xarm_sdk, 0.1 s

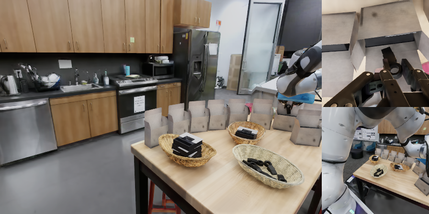R 553 -534 138, 25 -49 -83, 89 45 0, 25. Camera 77 516 423, 84 -45 -31, -47 -88 1
arm.set_servo_cartesian([552.6, -534.2, 138.0, 179.8, 33.5, 116.8])
arm.set_gripper_position(243)

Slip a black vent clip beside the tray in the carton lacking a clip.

arm.set_servo_cartesian([558.1, -542.2, 134.1, 180.3, 34.0, 115.5])
arm.set_gripper_position(2)
